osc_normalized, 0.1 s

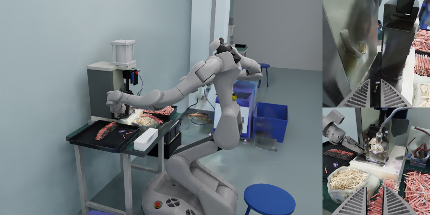R 393 -208 162, 82 33 -47, 37 -93 1, 30. L 678 -13 83, 27 -76 -59, -94 -34 1, 15. Camera -316 1663 825, 35 -87 -34, -93 -38 0

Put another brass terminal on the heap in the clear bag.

[0.000, 0.000, 0.000, 0.000, 0.000, 0.000, 0.49, 0.002, -0.009, -0.003, 0.000, 0.000, 0.000, 0.72]
